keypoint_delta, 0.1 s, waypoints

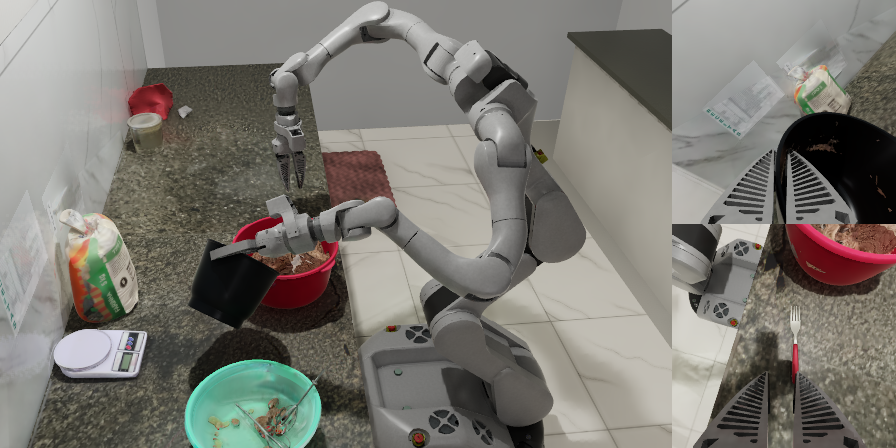R -136 1141 1887, 6 99 -13, -93 0 -38, 33. L -277 977 1299, -94 33 5, 26 64 73, 14. Camera 1289, 0 56 83, 100 0 0

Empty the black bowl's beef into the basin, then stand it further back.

R501500501504500500495500497 L493509492498497491505516510
